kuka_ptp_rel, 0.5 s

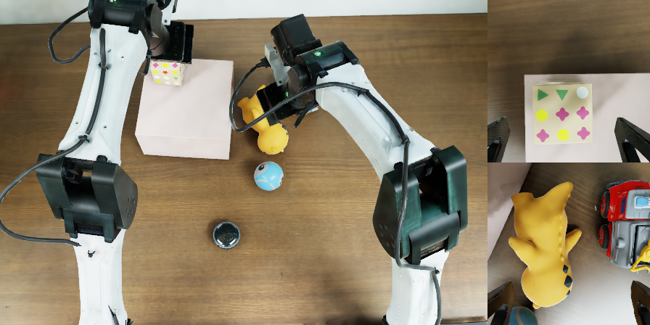R joints 21 121 105 -56 0 -2, 453 -74 120, 28 12 -95, 38 -93 0, 82. L joints -11 132 138 -70 -2 -4, 536 159 196, 43 -4 -90, -10 -99 0, 80. Camera 21 36 895, 37 -3 -93, -4 -100 1

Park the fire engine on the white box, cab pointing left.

R: PTP_REL {A1 -5.11, A2 -7.32, A3 -18.83, A4 22.11, A5 -2.45, A6 -3.05}
R: GRIP(82.5)
L: PTP_REL {A1 0.01, A2 -0.22, A3 -0.45, A4 0.28, A5 0.00, A6 0.01}
L: GRIP(80.5)
